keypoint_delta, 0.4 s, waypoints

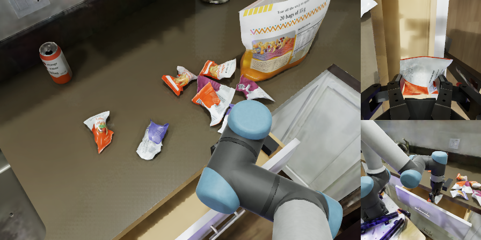R 121 752 286, 0 100 0, 64 0 -77, 51. Camera 746, 0 85 52, 100 1 0

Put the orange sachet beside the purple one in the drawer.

R500493500484499518513499482
